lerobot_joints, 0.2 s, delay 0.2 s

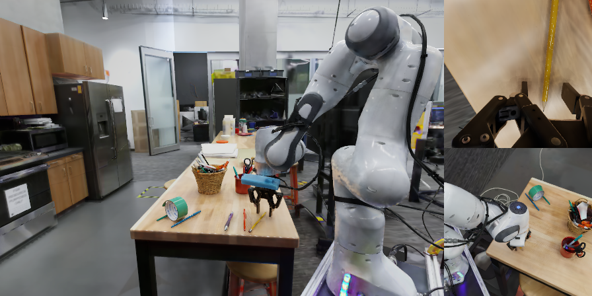R joints 27 -19 -53 -166 -31 153 85, 326 -104 14, 1 0 -100, 99 14 1, 46. Camera -63 636 440, 62 -76 -19, -78 -63 -1
{"j1.pos": 27.4, "j2.pos": -18.6, "j3.pos": -52.8, "j4.pos": -165.6, "j5.pos": -30.9, "j6.pos": 153.0, "j7.pos": 85.2, "grip.pos": 54}

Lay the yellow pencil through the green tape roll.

{"j1.pos": 27.7, "j2.pos": -18.0, "j3.pos": -52.8, "j4.pos": -165.1, "j5.pos": -30.9, "j6.pos": 152.9, "j7.pos": 85.3, "grip.pos": 53}
